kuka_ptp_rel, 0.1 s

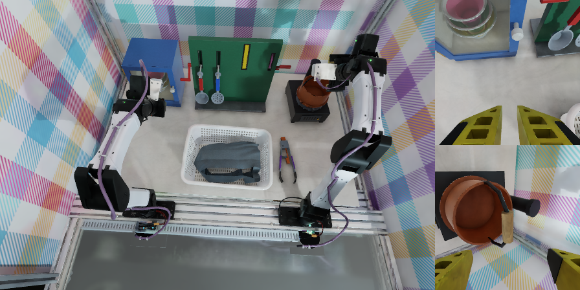R joints -10 108 118 -60 -9 -101, 484 -369 285, 65 5 -76, 76 6 65, 75. L joints -3 75 66 -41 2 3, 357 283 212, 64 -7 -76, -10 -99 0, 14. Camera -182 30 944, 46 2 -89, 5 -100 0

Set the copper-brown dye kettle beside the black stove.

R: PTP_REL {A1 0.04, A2 0.54, A3 -0.44, A4 1.27, A5 -0.04, A6 0.07}
R: GRIP(44.0)
